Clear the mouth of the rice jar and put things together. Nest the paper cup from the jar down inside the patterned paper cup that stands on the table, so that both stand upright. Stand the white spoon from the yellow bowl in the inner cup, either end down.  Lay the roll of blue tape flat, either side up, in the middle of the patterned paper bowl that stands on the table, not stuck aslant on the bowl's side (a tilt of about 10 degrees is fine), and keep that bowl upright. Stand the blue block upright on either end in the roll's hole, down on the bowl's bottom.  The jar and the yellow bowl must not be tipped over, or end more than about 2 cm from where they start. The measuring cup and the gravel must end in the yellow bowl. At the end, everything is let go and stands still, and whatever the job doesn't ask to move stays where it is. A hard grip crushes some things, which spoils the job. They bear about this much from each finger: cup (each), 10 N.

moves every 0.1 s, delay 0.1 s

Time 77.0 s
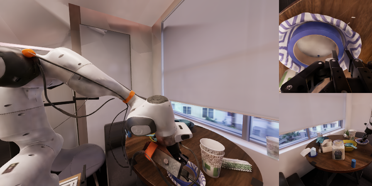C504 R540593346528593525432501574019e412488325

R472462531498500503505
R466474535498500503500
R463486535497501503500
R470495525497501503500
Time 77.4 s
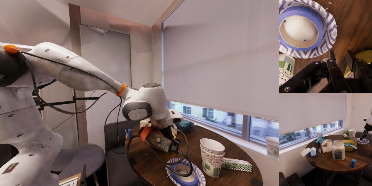C504 R533582356526593525431500572026e404487323

R469498524497501503509
R468497524497501503509
R466496528497501503507
R471495523497502502500
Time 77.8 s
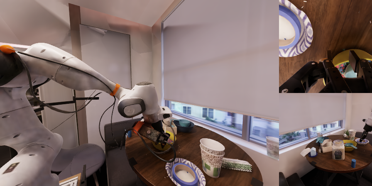C504 R525581365524594524430500571035e398487322

R470494524497502502500
R469494524497502502500
R466494528497501503500
R472495521497501502500
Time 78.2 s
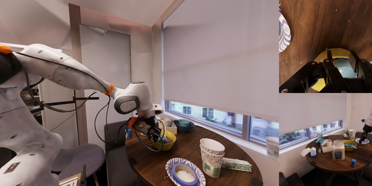C504 R517580374522595523430499571035e394487322

R472495522496501502509
R471496523496502502509
R468496528496502503507
R473496522496502502500
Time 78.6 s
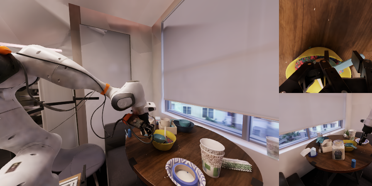C504 R509579383520596522429499570044e390488321

R473496522496501502500
R472497523496501502500
R469497527496501502500
R475498521497502501500
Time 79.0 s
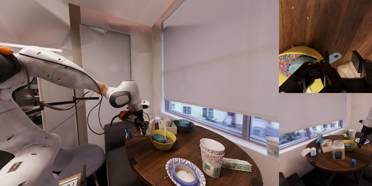C504 R501578392518596520428499569044e388488321

R474498523497502501500
R473499523497502501500
R469500528496502502500
R474500522497502501500
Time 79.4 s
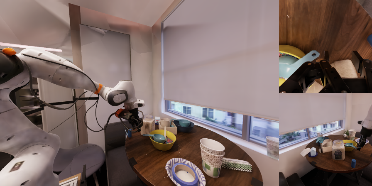C504 R493578401517597519427499569044e386488322

R474500523497502501500
R476500522497502501500
R477501522497502502500
R479501521497502502500
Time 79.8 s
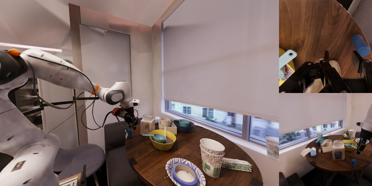C504 R485579409516597518427500568044e385488322

R484500516498503501500
R488499514498503501500
R491499512498503501500
R493499511498502502500
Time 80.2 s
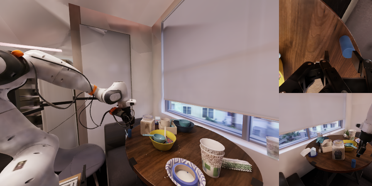C504 R479579414516597517427500568044e385489322

R494499511498502502500
R495499511499502502500
R495499511499502502500
R495499512499503502500
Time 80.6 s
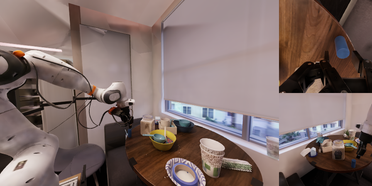C504 R477580416515597516427500568044e384489323

R496499511499503502500
R498499509499503502500
R499499507499502502500
R501499506499502502500
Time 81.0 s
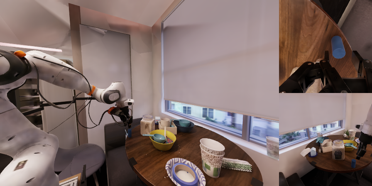C504 R476580417515597516427500568044e385489323

R501499505
R501499503
hold
R502500499
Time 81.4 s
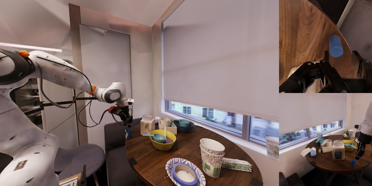C504 R475579419514598516428499569044e386488324

R502500498
R501500498
hold
hold
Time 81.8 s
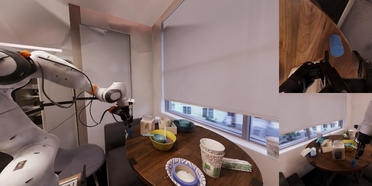C504 R476580419514598515428499570044e386488325

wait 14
R501509500
R502517502
R502516502
R505518506
